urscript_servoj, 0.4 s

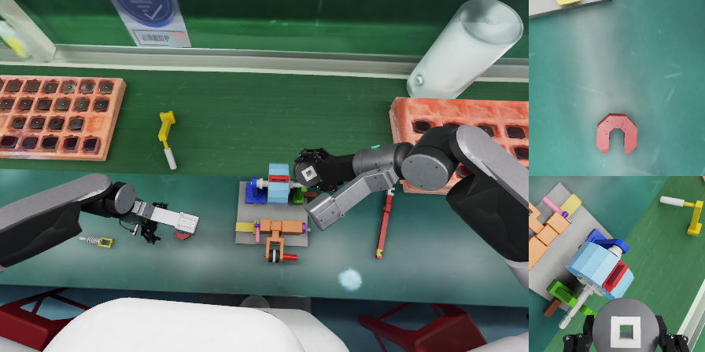R joints 59 73 -55 -124 10 3 66, 351 -120 278, 21 54 -82, 66 53 52, 58. L joints -62 76 94 -123 3 36 -62, 259 260 66, -3 -4 -100, -98 20 2, 70. Camera 142 -32 841, 33 1 -94, 4 -100 0
servoj([1.0270, 1.2730, -0.9614, -2.1729, 0.1717, 0.0442, 1.1522]) # right
rq_move(46) # right
servoj([-1.0889, 1.3241, 1.6448, -2.1542, 0.0553, 0.6249, -1.0886]) # left
rq_move(3) # left

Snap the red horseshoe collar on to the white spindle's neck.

rq_move(104) # right
servoj([-1.2181, 1.2577, 1.7972, -2.1713, 0.0952, 0.6722, -1.0876]) # left
rq_move(0) # left
